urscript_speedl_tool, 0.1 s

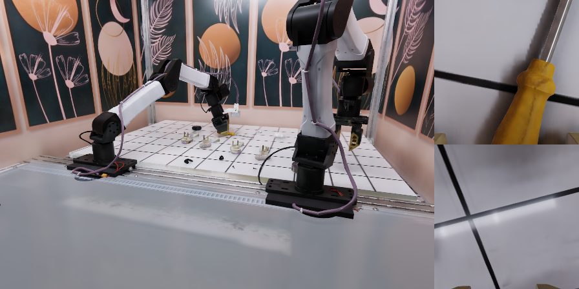R 362 208 698, 1 100 -1, 84 -1 -55, 27. L 43 277 1178, 40 92 4, -13 10 -99, 50. Camera 295, 0 28 96, 100 0 0

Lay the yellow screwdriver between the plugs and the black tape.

speedl(in_tool([0.000, 0.000, 0.000, 0.00, 0.00, 0.00]), a=5) # right
rq_move(179) # right
speedl(in_tool([0.000, 0.000, 0.000, 0.00, 0.00, 0.00]), a=5) # left
rq_move(119) # left
